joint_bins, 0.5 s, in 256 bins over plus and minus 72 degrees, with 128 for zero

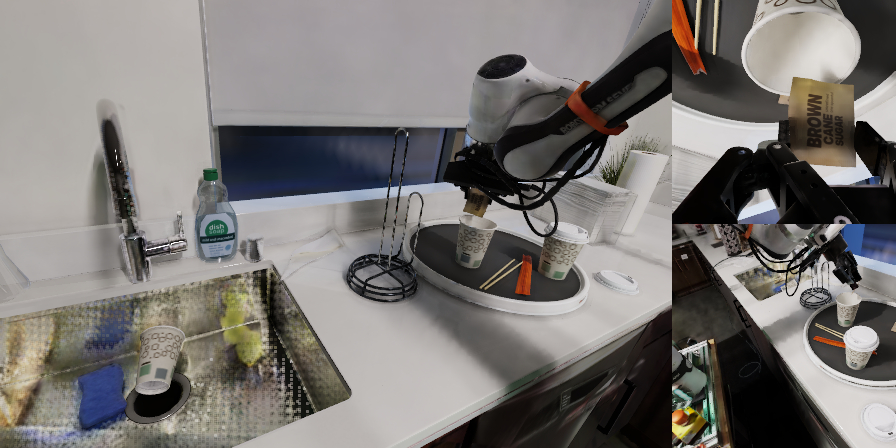R joints 22 18 -24 -112 -40 147 83, 695 -71 191, 38 -46 -80, 79 62 1, 49. Camera 112 534 421, 85 -34 -40, -34 -94 7

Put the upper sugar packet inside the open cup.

128 129 128 127 128 130 127 102
